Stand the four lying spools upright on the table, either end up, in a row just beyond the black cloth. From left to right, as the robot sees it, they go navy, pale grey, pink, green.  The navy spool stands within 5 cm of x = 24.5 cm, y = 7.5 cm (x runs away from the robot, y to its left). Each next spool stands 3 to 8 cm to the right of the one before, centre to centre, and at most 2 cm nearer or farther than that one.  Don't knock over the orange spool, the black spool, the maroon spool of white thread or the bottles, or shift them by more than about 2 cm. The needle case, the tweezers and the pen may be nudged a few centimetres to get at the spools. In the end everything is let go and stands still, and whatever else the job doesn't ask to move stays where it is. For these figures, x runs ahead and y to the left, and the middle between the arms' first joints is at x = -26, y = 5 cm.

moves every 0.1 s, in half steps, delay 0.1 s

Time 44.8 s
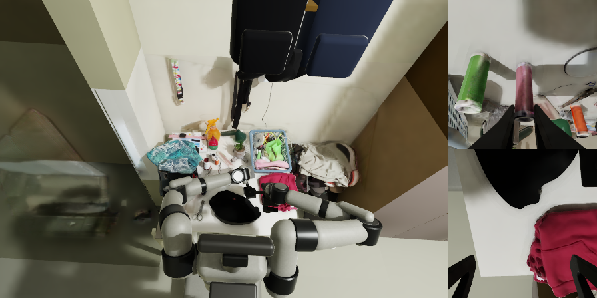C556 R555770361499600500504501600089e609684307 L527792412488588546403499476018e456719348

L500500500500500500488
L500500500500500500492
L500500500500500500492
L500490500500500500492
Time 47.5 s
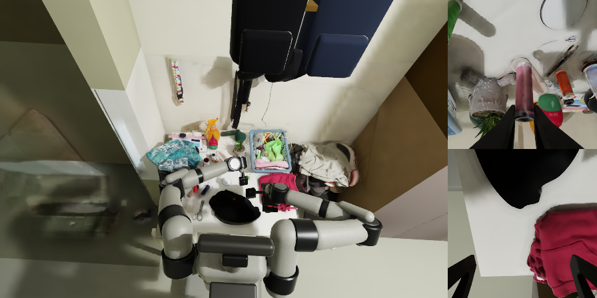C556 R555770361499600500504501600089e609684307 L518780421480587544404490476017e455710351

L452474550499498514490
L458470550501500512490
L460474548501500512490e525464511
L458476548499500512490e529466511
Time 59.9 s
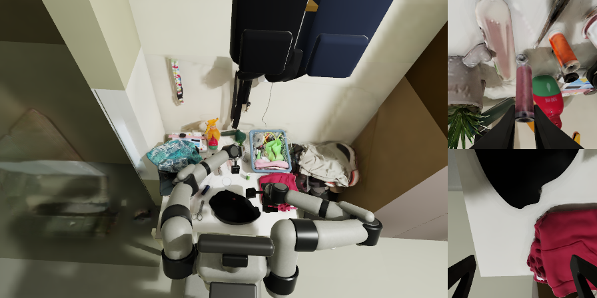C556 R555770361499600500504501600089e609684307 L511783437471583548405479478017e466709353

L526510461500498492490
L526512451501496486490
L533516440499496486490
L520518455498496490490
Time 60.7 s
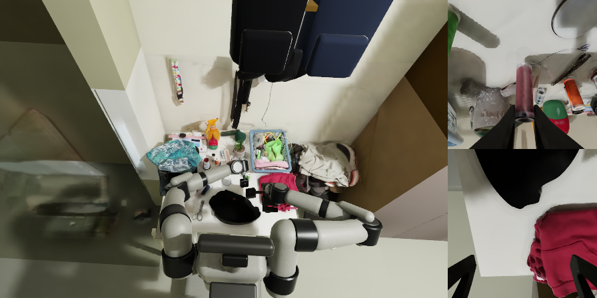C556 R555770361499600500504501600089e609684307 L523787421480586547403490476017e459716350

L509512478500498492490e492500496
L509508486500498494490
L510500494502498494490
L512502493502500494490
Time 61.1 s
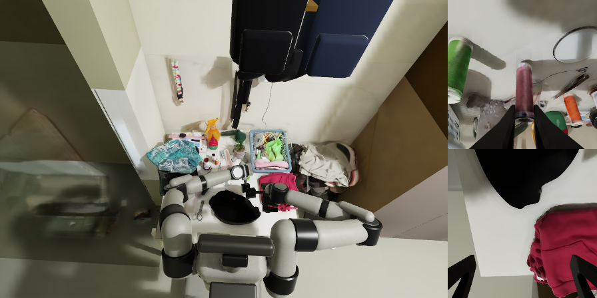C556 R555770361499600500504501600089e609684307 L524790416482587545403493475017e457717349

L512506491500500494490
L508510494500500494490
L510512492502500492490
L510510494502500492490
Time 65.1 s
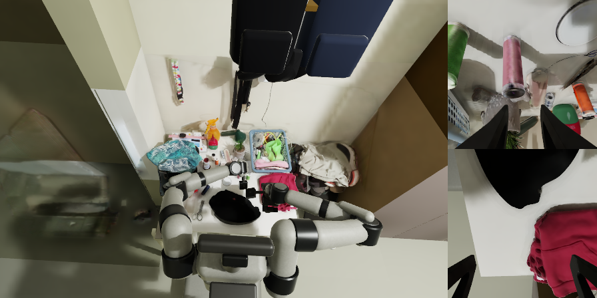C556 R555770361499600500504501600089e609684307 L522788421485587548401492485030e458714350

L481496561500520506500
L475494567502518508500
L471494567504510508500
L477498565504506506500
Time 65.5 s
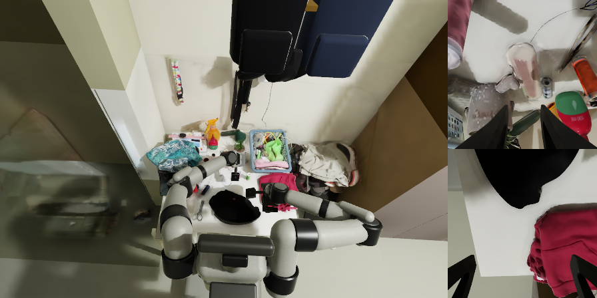C556 R555770361499600500504501600089e609684307 L516789434487586549401487496030e463710353

L490498545
L490502537508490500500
L484506541514476497500
L480510545516470497500
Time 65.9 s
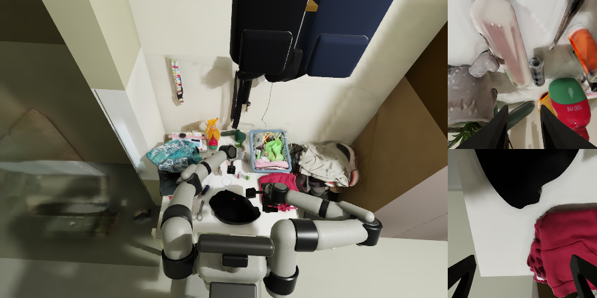C556 R555770361499600500504501600089e609684307 L511788445483583554401485492030e472708354

L476520533510472500500
L493516516506484498500
L506516506506490500500
L498522504506490504500
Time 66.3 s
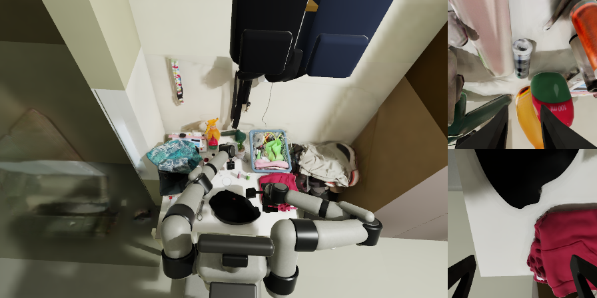C556 R555770361499600500504501600089e609684307 L505790452474578556404487474030e480710354

L498518500502490502500
L496522490498494504500
L500512492500498506500
L504508492500498506500
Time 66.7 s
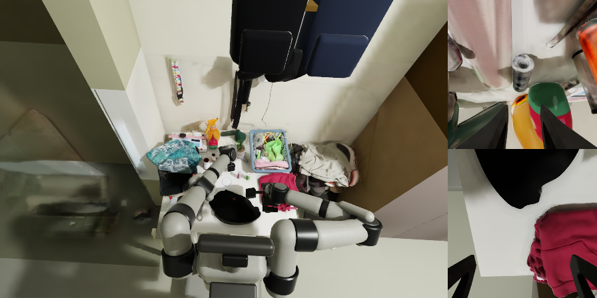C556 R555770361499600500504501600089e609684307 L504795451470577556406486469030e482714353

L500508492500498506500
L500506494500498506500
L498510494500498508500
L498512492500498506500
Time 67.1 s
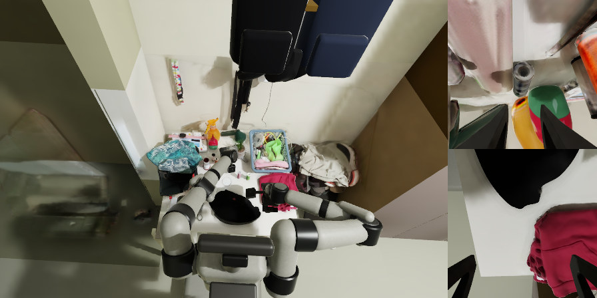C556 R555770361499600500504501600089e609684307 L504796451467576556407483469030e482715353

L502508492
L498502496
L494498500
L496498500
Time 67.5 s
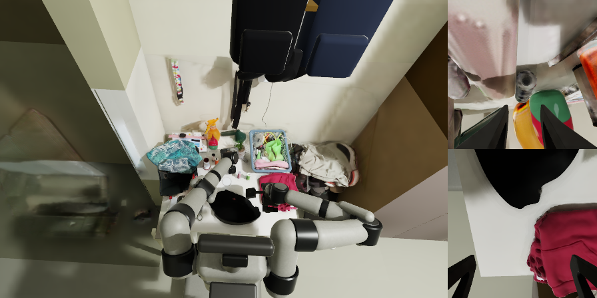C556 R555770361499600500504501600089e609684307 L505797449467576556407483469030e483717352

L494498500
L494500498
L496498500
hold
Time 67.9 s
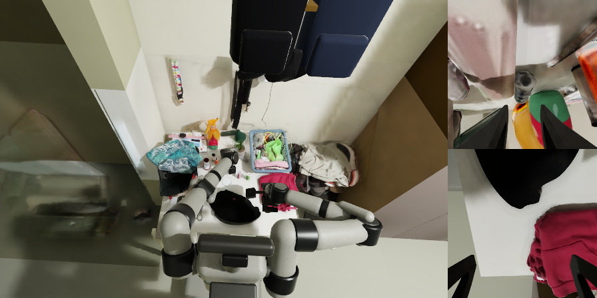C556 R555770361499600500504501600089e609684307 L505797449466576556407482469030e483717352

hold
L496502496498498502500
L498504494496500502500
L500506492494502500500
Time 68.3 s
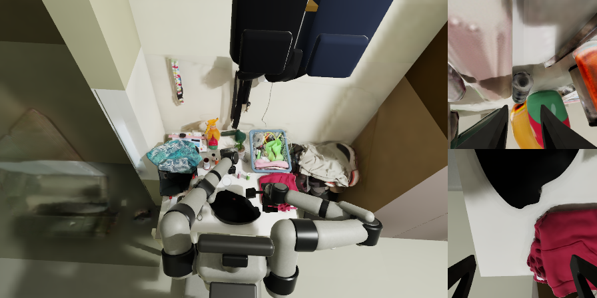C556 R555770361499600500504501600089e609684307 L504797449465576556407481468030e483717352

L502508490492502500500
L502508492e496512498
L500506496
L502508494496500500500
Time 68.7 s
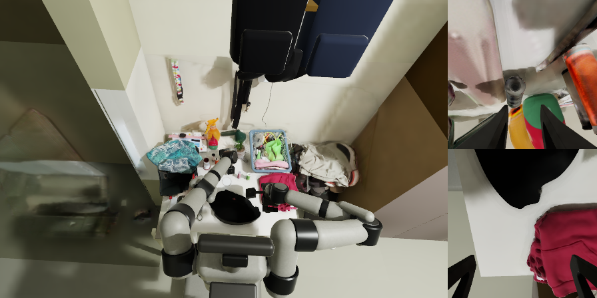C556 R555770361499600500504501600089e609684307 L503798448465577553407479469030e482717352

L496508494
L498506494496500500500
L500502494
L500504496
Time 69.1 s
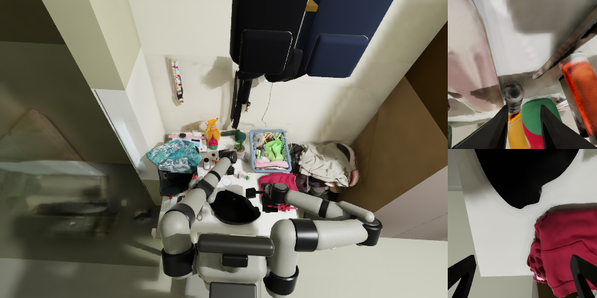C556 R555770361499600500504501600089e609684307 L503800447465578551407479469030e482718352

L494506498498500500500
L494506498
L504508496
L506508498502502498500
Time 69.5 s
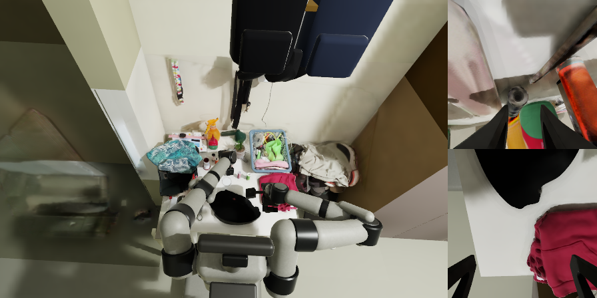C556 R555770361499600500504501600089e609684307 L501800447464578551408478469030e482718352

L506510498
L506508500
L506508500502502498500
L512506497
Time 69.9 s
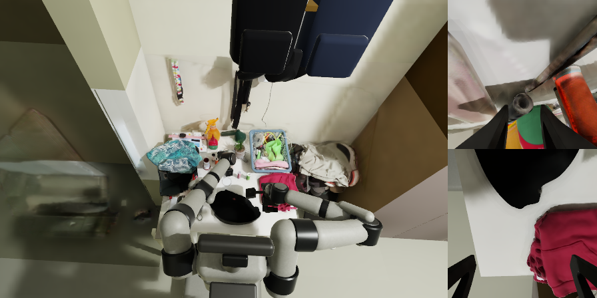C556 R555770361499600500504501600089e609684307 L500802446463577551408477468030e481719352

L512502499
L508500502
L508500502
L508498502
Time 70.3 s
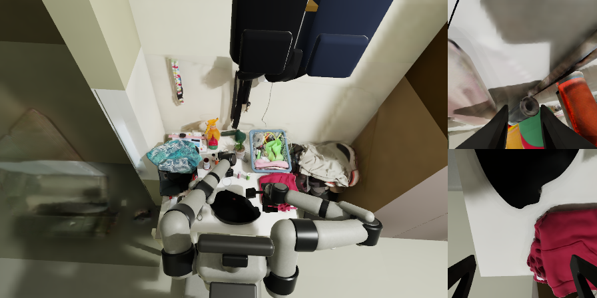C556 R555770361499600500504501600089e609684307 L501802446464578552408478469030e481719351

L506498500
L504500500
hold
hold
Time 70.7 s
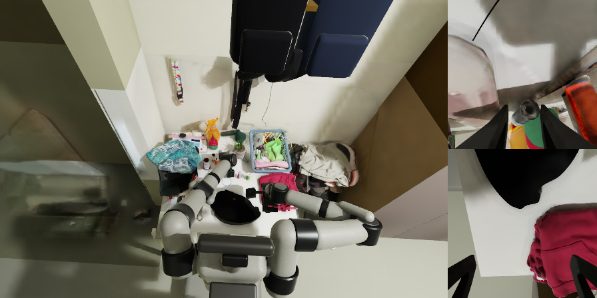C556 R555770361499600500504501600089e609684307 L502803446465578552407479469030e482720351

hold
hold
L502500500500500500495
L502500498500500500495
L502500500500500500492
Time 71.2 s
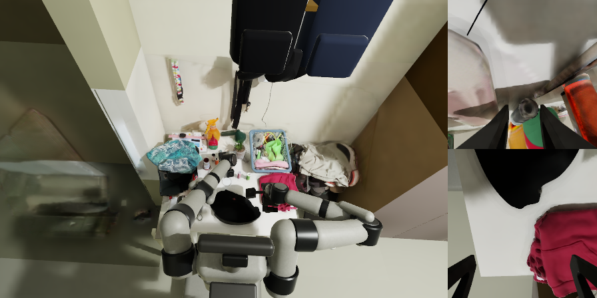C556 R555770361499600500504501600089e609684307 L502803446465578552407479469027e481720351

L500504500500500500495
L500502500500500500490
L508502498500502498490
L508502498500502498490
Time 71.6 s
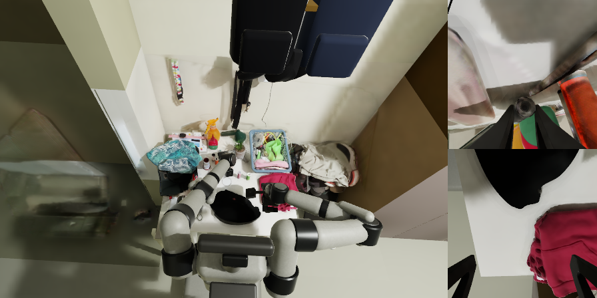C556 R555770361499600500504501600089e609684307 L501802447464577552407479469019e481720351

L506502498500500500495
L502502498500500500495
L502500498498500500495
L504494500498500500505
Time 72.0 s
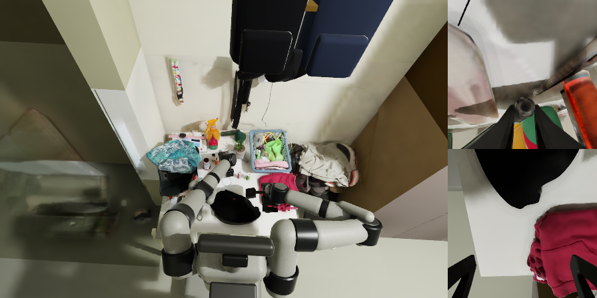C556 R555770361499600500504501600089e609684307 L502802447465578553407479469019e481719351

L502488502
L502486504498500500500
L500482504496500502500
L496476508
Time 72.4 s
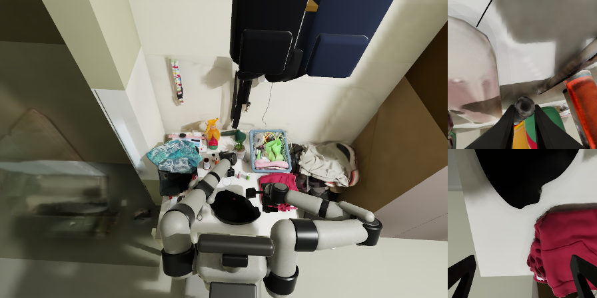C556 R555770361499600500504501600089e609684307 L503802446466579551407479470019e482719352

L502472508498500502500
L502468510496498502500
L500474506e500498502
L502480506
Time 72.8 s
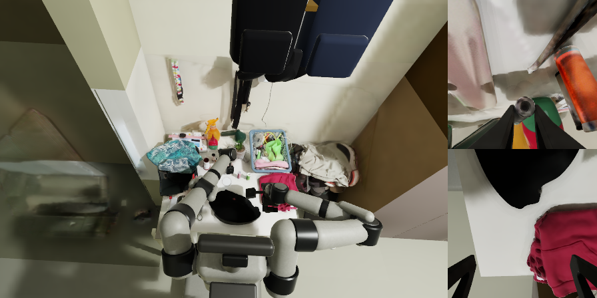C556 R555770361499600500504501600089e609684307 L501797448465580549407478470019e482717353

L502490502
L498496500
L496496500
L496496500
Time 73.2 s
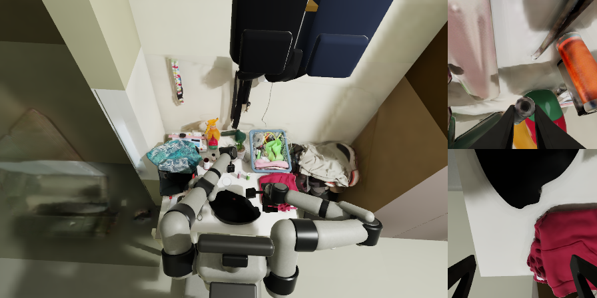C556 R555770361499600500504501600089e609684307 L503795448465580549407478470019e482716353

L494498500
L494498500
L496498500
hold
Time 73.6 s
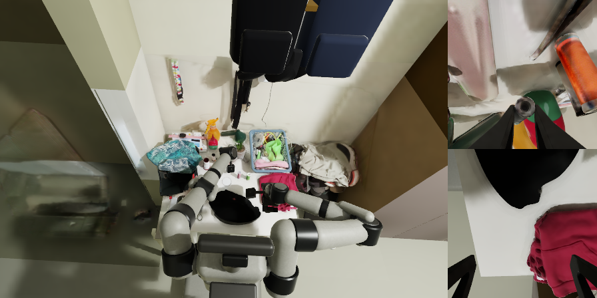C556 R555770361499600500504501600089e609684307 L502795448465580548407477470019e482716353

hold
hold
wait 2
L502492502
L502486502498498498500
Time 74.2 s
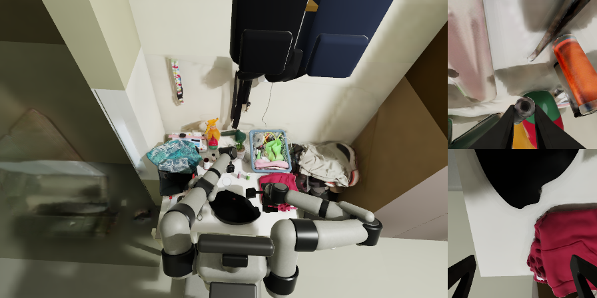C556 R555770361499600500504501600089e609684307 L502795448464580548408477470019e482716353

L504480500495490488500
L506476496493482480500
L502476496495476478500
L498484490493474478500e464498502
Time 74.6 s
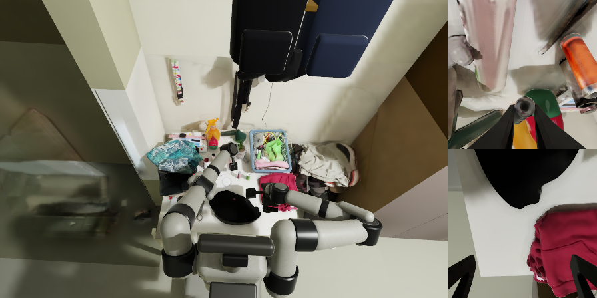C556 R555770361499600500504501600089e609684307 L505791447470586542408486463019e480713354

L493488486491472476500e452518498
L493494486491472474500
L495496484491474476500
L499494486491472474500
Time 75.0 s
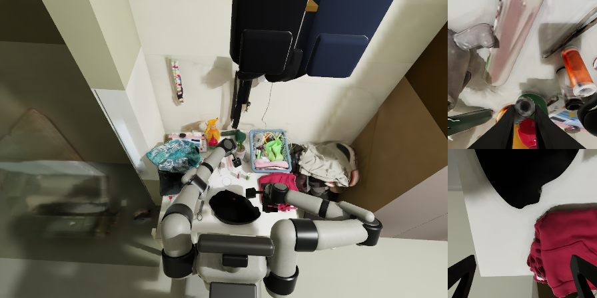C556 R555770361499600500504501600089e609684307 L506788444479592532416499446019e473713354

L505492486491474474500
L505492486491472472500
L501492486491472472500
L499492486491472472500
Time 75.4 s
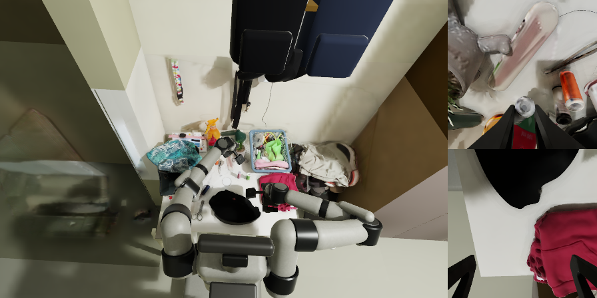C556 R555770361499600500504501600089e609684307 L508786441492597523428510432019e467718352

L499494486491472474500
L501494486491470472500
L503492486491470472500
L503492486491472472500
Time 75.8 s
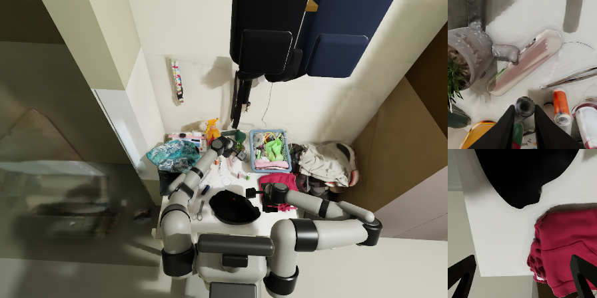C556 R555770361499600500504501600089e609684307 L510783438507598517446518418019e461723350

L503492486491472472500
L503492488491472472500e477516487
L503498482491472472500e473516485
L499498484493472474500
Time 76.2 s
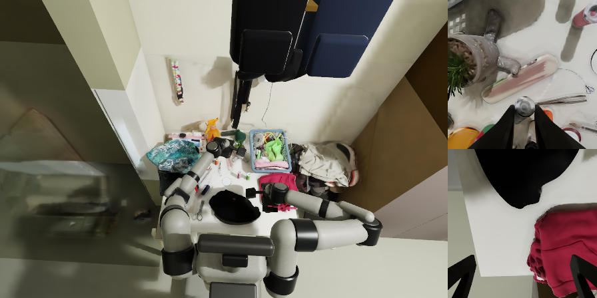C556 R555770361499600500504501600089e609684307 L512781434524596512467520408019e457729346

L505512468491474474500
L504524454491472474500
L496532448491470474500
L496534450491472474500
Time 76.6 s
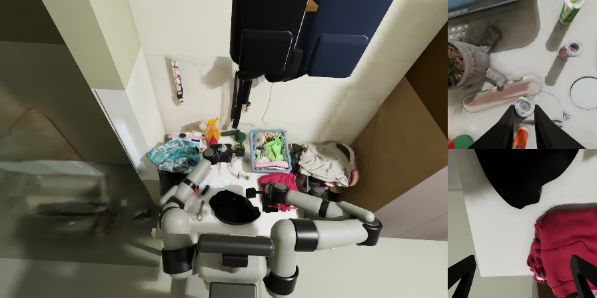C556 R555770361499600500504501600089e609684307 L514783426539591511487518402019e452736340

L495524470493480484500
L495518476495482488500
L497512478497482486500
L499510480497482484500
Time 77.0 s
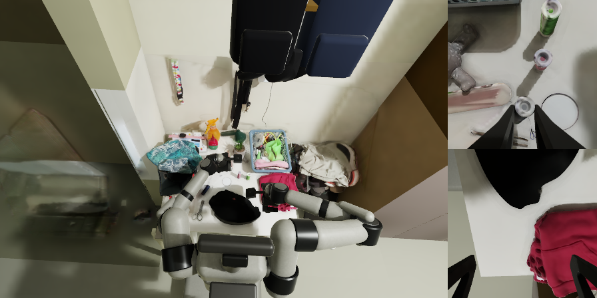C556 R555770361499600500504501600089e609684307 L515788417549587511502512401019e449745332

L493514486498486490500
L493516488495482486500e495518474
L494508494495478482500
L490508498495480484500
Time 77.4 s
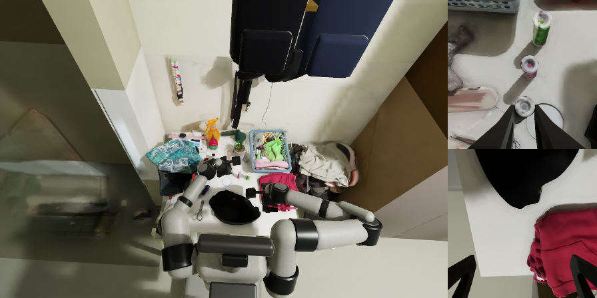C556 R555770361499600500504501600089e609684307 L516789413556582514513508401019e448750326

L494508498498488492500
L498506504497482486500
L500502508495474478500
L496504510493468472500
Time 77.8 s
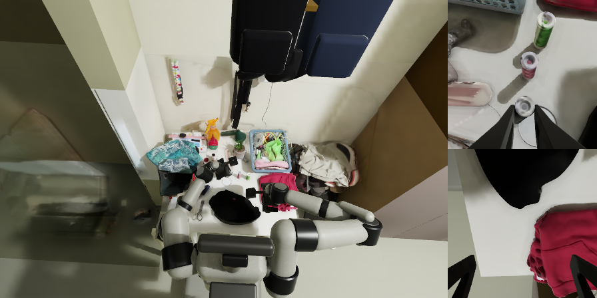C556 R555770361499600500504501600089e609684307 L515791413562576517524502403019e450753322

L500510504491470472500
L500506504491470474500
L500504506493472474500
L500502508495478480500
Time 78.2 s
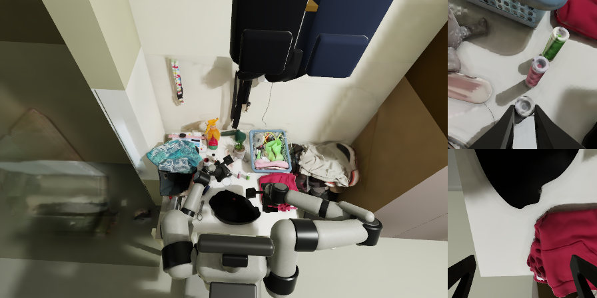C556 R555770361499600500504501600089e609684307 L515792413571565525541490409019e455759316

L496504506495484486500
L498500506500490494500
L492498510502492500500
L494498508
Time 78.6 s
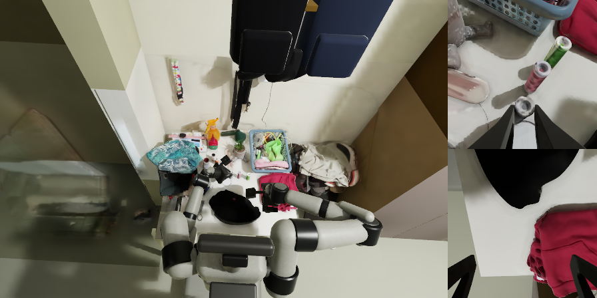C556 R555770361499600500504501600089e609684307 L516792413575560529546484413019e459761312

L494500506
L494500506
L494500506
L496500504
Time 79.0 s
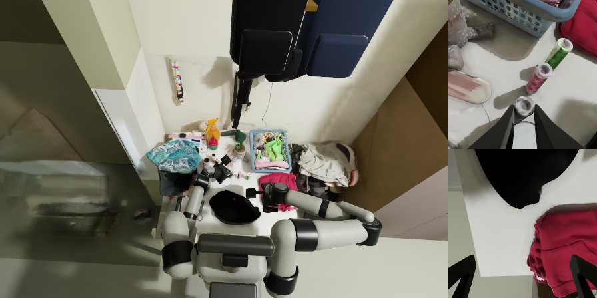C556 R555770361499600500504501600089e609684307 L516792413574560530547484413019e459761312

L496500504
L496500504
L496500502
hold
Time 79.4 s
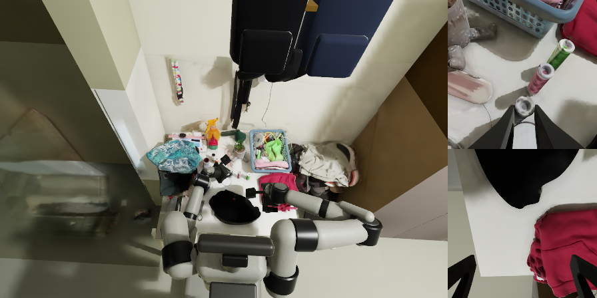C556 R555770361499600500504501600089e609684307 L516792413574560530548484414019e459762312

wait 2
L500506502
L500512500
L500514500
L500518498
L500520498
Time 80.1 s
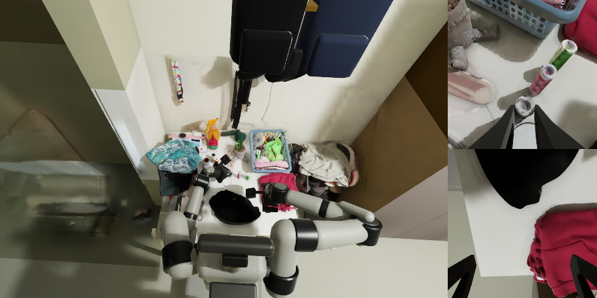C556 R555770361499600500504501600089e609684307 L515792414574560531549485414019e460762312

L502518498
L502522498
L500500500500500500500
L500500500
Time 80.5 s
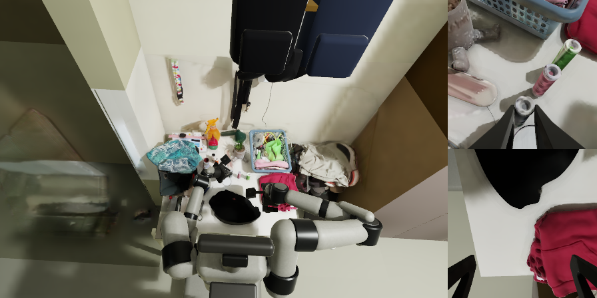C556 R555770361499600500504501600089e609684307 L516793415574559532548486414018e460762312

hold
L500504498
L500504498
L500504498500500500519
